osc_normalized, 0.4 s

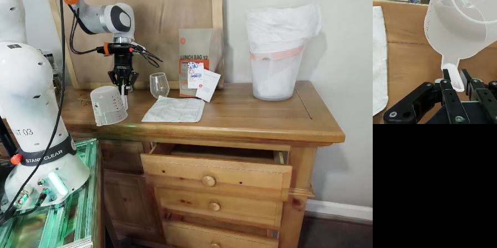R 226 349 75, -25 -25 -94, -85 52 9, 21. Camera 220 -605 356, 24 86 -46, 94 -32 -11

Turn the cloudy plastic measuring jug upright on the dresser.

[0.122, -0.132, 0.126, -0.005, 0.002, -0.470, 1.00]
